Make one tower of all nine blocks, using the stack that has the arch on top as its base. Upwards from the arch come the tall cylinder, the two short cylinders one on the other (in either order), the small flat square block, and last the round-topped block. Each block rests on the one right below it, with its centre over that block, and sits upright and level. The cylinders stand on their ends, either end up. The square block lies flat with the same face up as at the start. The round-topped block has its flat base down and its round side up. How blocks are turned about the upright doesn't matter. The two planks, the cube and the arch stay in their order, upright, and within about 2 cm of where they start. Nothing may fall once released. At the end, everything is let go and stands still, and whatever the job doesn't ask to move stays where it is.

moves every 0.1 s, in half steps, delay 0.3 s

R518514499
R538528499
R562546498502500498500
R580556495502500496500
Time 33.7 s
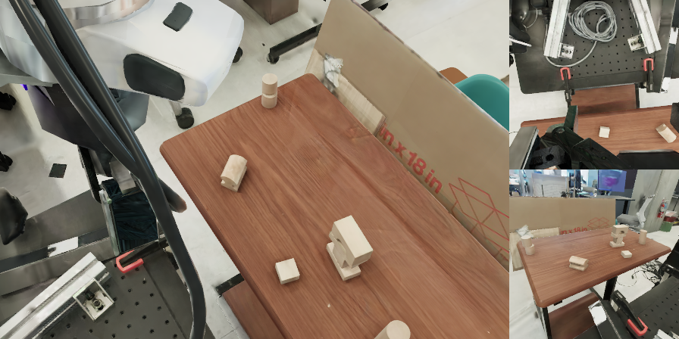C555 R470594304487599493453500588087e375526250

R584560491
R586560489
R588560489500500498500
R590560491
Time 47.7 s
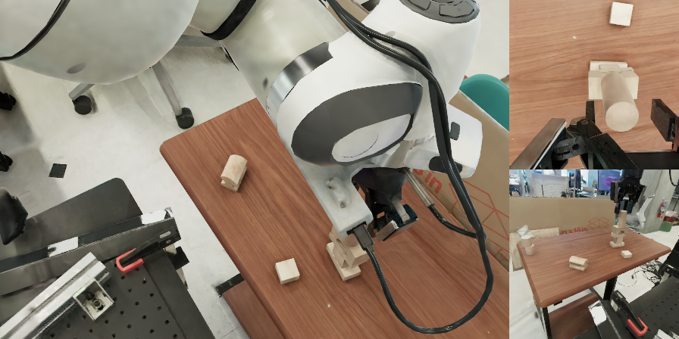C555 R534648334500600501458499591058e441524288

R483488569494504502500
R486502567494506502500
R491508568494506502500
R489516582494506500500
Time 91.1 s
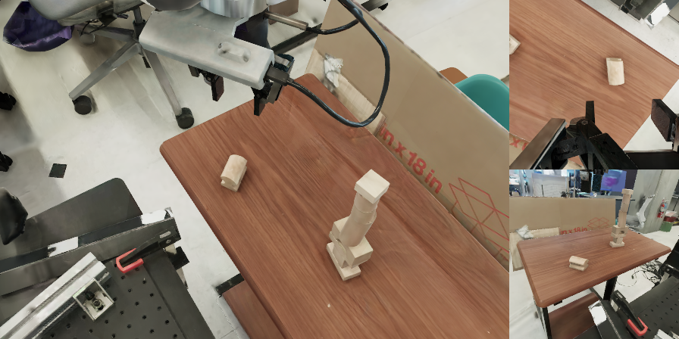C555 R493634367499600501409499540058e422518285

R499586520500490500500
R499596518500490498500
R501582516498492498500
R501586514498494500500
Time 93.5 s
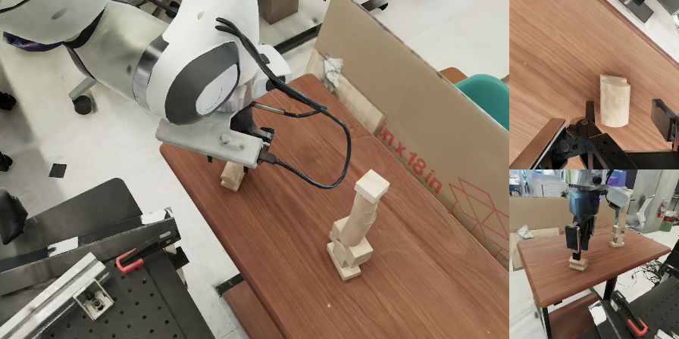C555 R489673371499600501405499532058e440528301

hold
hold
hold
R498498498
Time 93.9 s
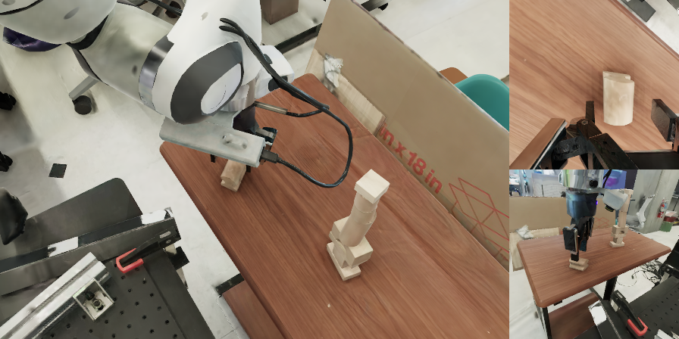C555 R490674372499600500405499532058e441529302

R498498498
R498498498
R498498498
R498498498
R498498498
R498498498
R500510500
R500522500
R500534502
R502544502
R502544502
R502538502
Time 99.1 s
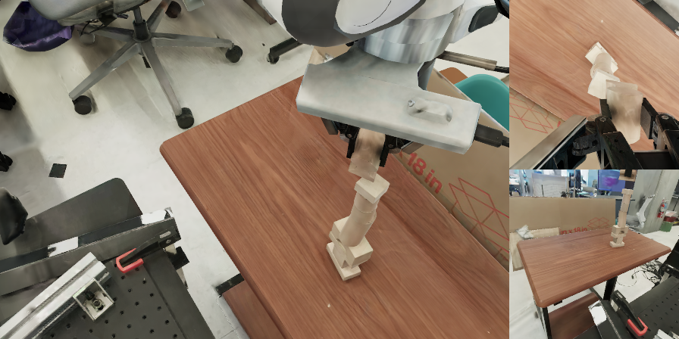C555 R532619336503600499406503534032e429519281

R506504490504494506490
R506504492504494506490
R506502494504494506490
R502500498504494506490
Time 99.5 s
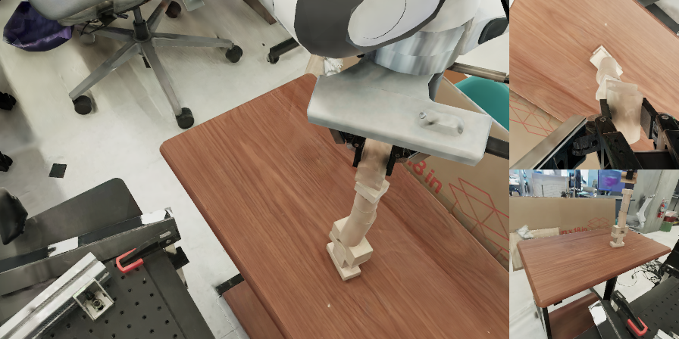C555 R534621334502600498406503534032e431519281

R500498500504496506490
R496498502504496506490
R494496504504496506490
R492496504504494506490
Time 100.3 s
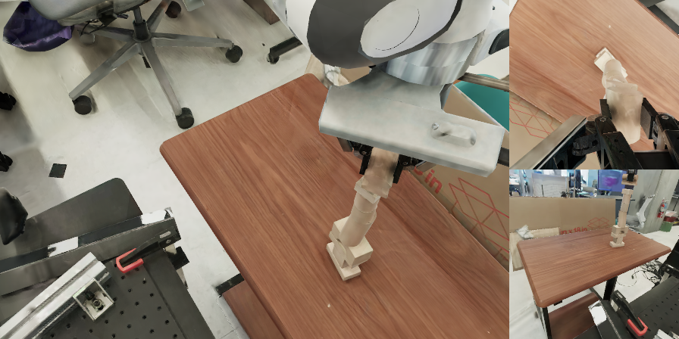C555 R536622333501600498406502533032e432520282

R494498500
R494498502
R496498500
hold
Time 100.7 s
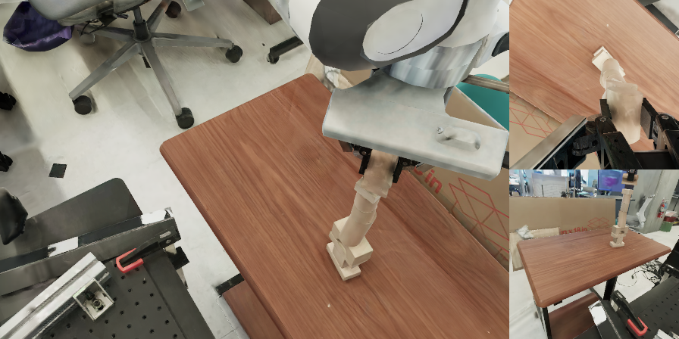C555 R535622333500600500405500532032e432520281

hold
hold
hold
hold
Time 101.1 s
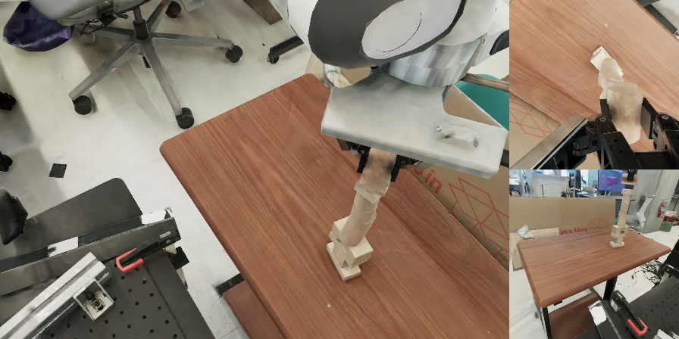C555 R535622333500600500405500532032e432520281

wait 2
R498504500
R498510498
R500516498
R500520498
R500524500
R500524500
R502524502
R504522502
R506518504
R508518504
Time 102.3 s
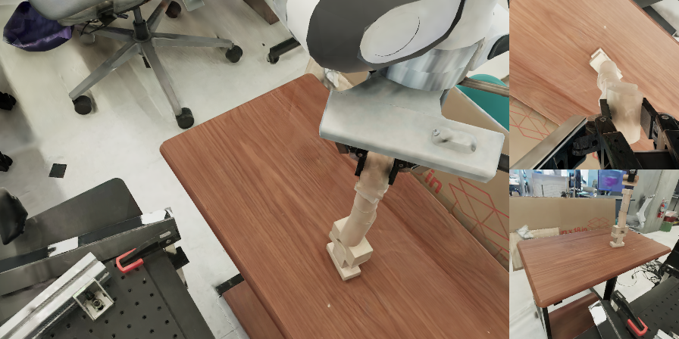C555 R534623332499600500405499532032e432520281

R508516504
R508516504
R508514504
R506512504
R504506502
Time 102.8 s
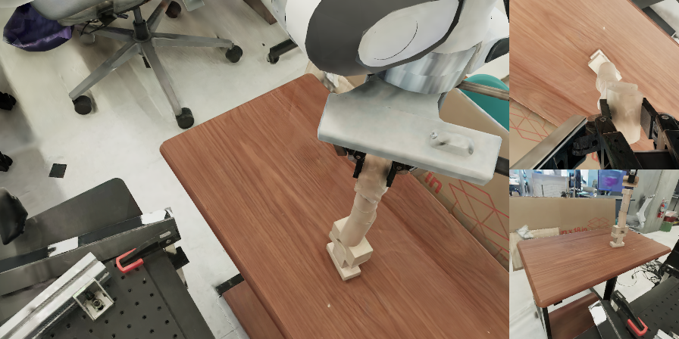C555 R534623332499600499405499532032e432520281

hold
hold
hold
R500498500500500500540
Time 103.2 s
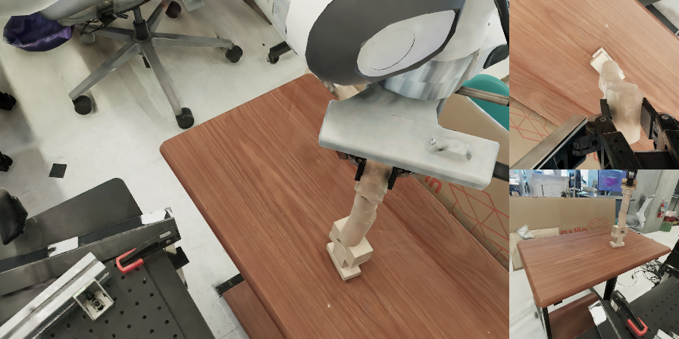C555 R535625333500600500405500532032e433520282

R500498500500500500540
R500498500500500500540
R500498500500500500540
R500472500500500500539
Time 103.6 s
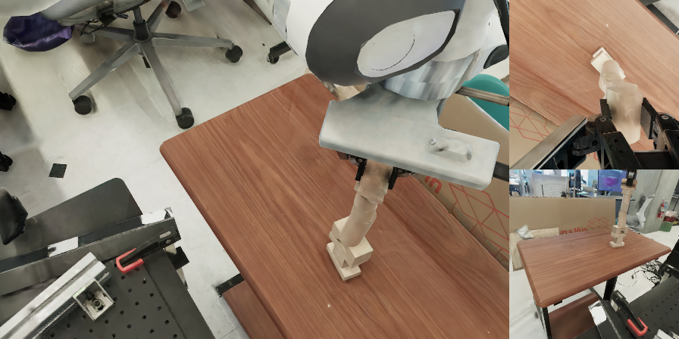C555 R535625333500600500405500532040e433520282

R500448500500500500530
R500406500500500500521
R494372496498500502512
R492362496
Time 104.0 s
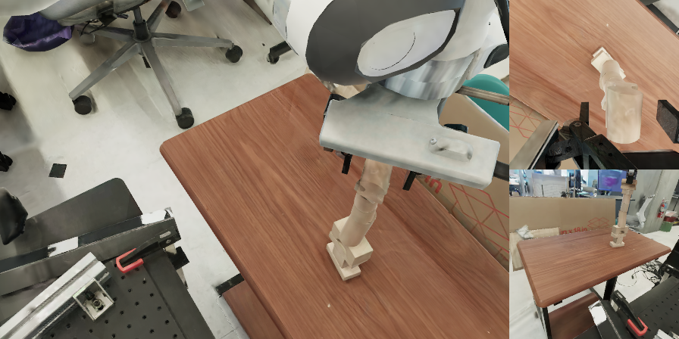C555 R535625333500600500405500532071e433520282

R490366494
R490410496
R492452496
R492484496496500506500
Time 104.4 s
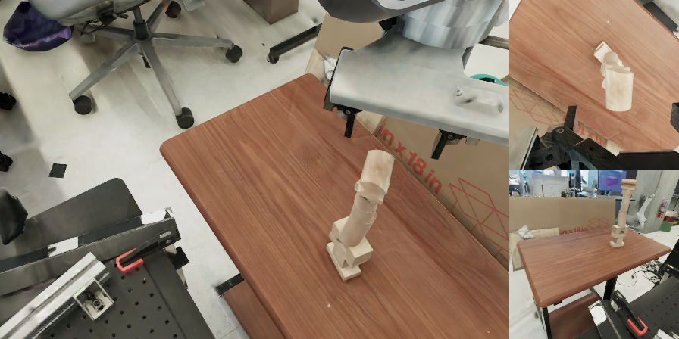C555 R536609333502600501405501532088e429519280

R494498496496500506500
R494500496496500506500
hold
hold
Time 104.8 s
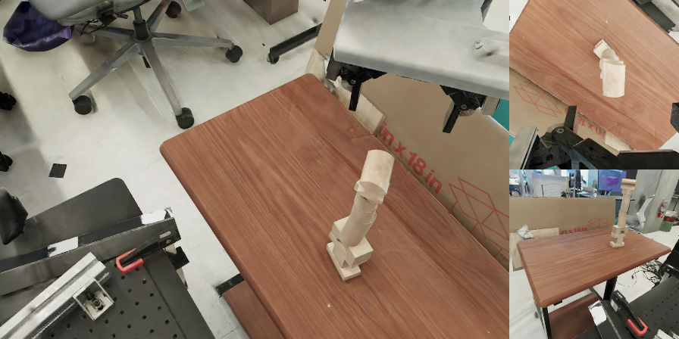C555 R535600333502600501405501532088e427518279

R504498502
R504500502
hold
hold
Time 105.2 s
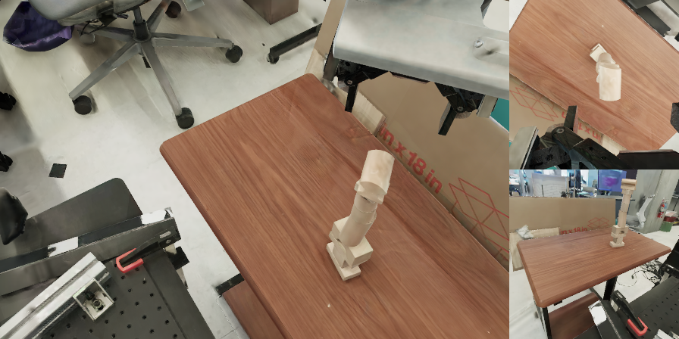C555 R535600332500600500405500532088e428518279

hold
hold
hold
hold
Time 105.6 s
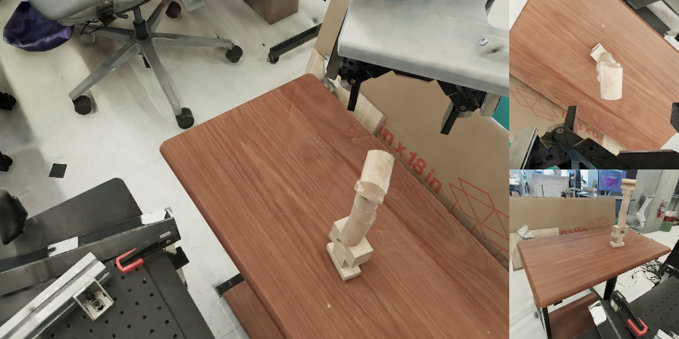C555 R535600333499600500405499532088e429518279

hold
hold
hold
hold
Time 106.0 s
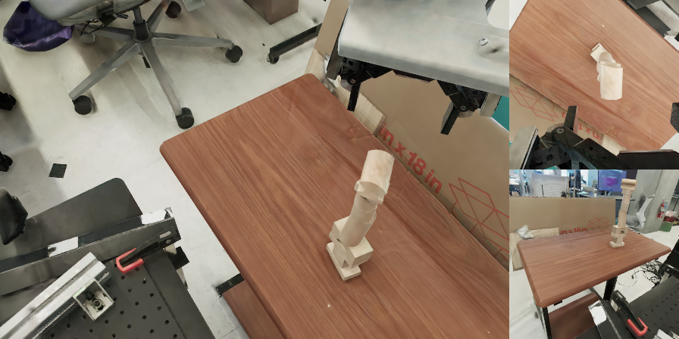C555 R535600333499600500405499532088e429518279

hold
hold
hold
hold
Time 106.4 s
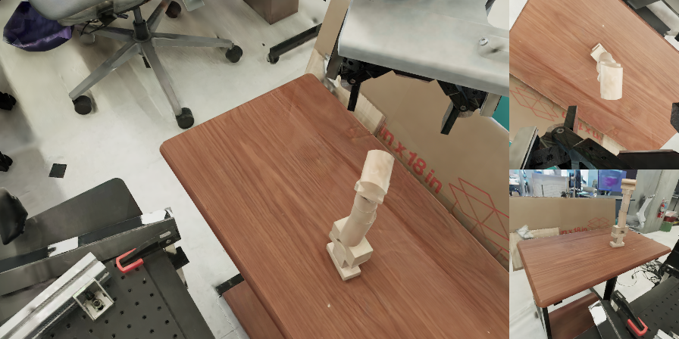C555 R535600333499600500405499532088e429518279

hold
hold
hold
hold
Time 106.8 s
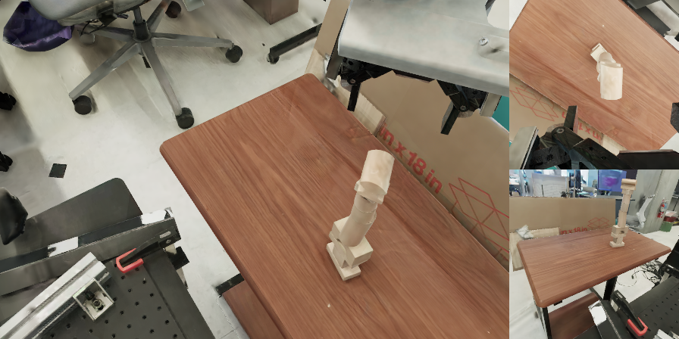C555 R535600333499600500405499532088e429518279

done
